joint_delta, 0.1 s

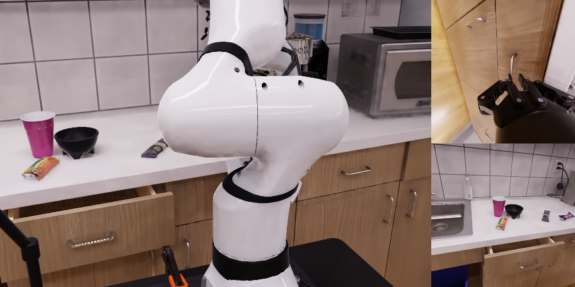R joints -18 41 -11 -128 142 133 -76, 539 -227 87, 80 3 -60, 60 3 80, 25. Camera -532 246 666, 88 -32 -35, -34 -94 0

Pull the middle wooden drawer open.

R505542505550505517511499
